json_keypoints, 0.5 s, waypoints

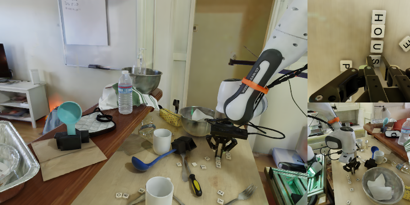R 316 -199 16, 1 0 -100, 100 3 1, 17. Camera 402 592 527, 26 -90 -35, -96 -29 4
{"arm": {"points": [315.4, -198.9, 135.9, 297.3, -199.9, 15.8, 334.7, -198.8, 16.0]}}

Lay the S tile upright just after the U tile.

{"arm": {"points": [317.5, -195.9, 135.5, 303.6, -196.1, 15.6, 330.4, -195.8, 15.5]}}
